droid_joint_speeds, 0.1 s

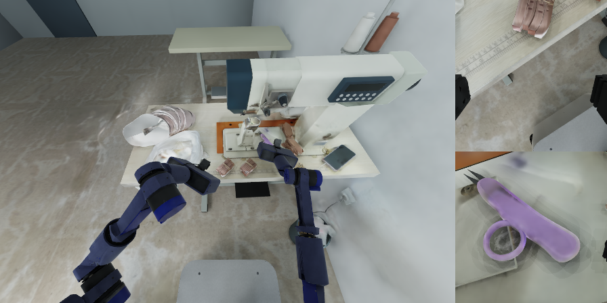R joints -56 113 91 -100 -22 42 12, 744 -208 55, 83 -6 -55, -20 -96 -19, 82. L joints 22 103 -42 -102 -8 106 -23, 547 78 137, 40 -25 -88, -53 -85 0, 67. Camera 297 1 653, 57 0 -82, 0 -100 0

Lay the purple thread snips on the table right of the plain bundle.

[0.14, -0.06, 0.08, 0.27, 0.02, -0.11, 0.03, 0.00, 0.00, 0.00, 0.00, 0.00, 0.00, 0.00, 0.00, 0.17]
